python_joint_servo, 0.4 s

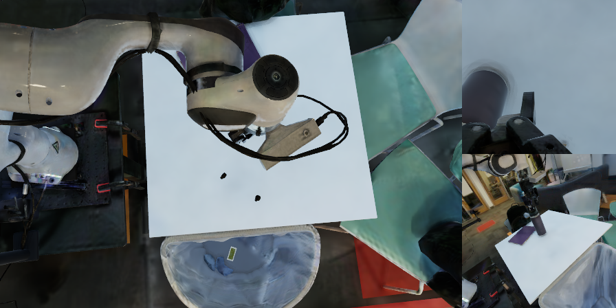R joints -13 13 7 -104 0 115 -123, 613 -59 327, 0 3 -100, -90 -45 -1, 65. Camera 529 -256 1116, 3 18 -98, 99 -12 0
arm.servo_j([-0.222, 0.223, 0.130, -1.808, -0.008, 2.016, -2.147])
arm.gripper.move(0.065)

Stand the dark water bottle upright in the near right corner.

arm.servo_j([-0.150, 0.291, 0.160, -1.712, -0.052, 1.984, -2.075])
arm.gripper.move(0.066)
